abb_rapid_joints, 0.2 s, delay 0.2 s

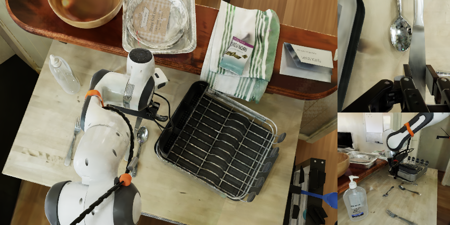R joints 25 36 -20 -97 15 117 2, 602 89 112, -24 0 -97, 5 100 -1, 21. Camera 221 -96 1518, 28 6 -96, 22 -98 0
MoveAbsJ [24.8,36.1,-20.0,-97.2,14.7,117.4,1.5], vmax, fine, tool0;
g_MoveTo 20.5;

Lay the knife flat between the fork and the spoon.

MoveAbsJ [27.7,33.8,-17.9,-107.5,15.7,125.4,2.4], vmax, fine, tool0;
g_MoveTo 0.4;
